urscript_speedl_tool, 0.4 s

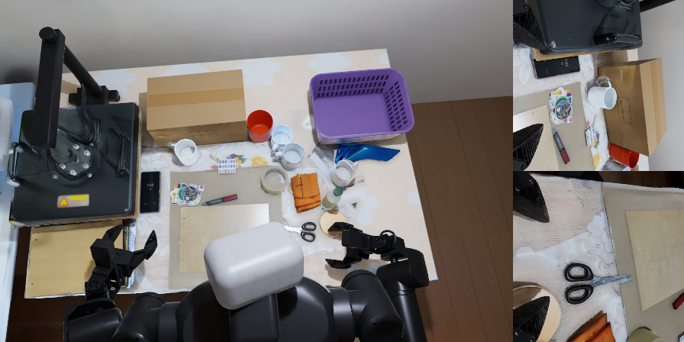R 229 1252 118, -59 80 9, 14 0 99, 92. L -363 1081 158, 15 59 79, 98 -1 -18, 92. Camera 1296, -1 96 29, 100 1 0

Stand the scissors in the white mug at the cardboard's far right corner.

speedl(in_tool([0.013, 0.014, 0.013, -0.02, 0.07, -0.01]), a=5) # right
rq_move(30) # right
speedl(in_tool([0.000, 0.000, 0.000, 0.00, 0.00, 0.00]), a=5) # left
rq_move(0) # left
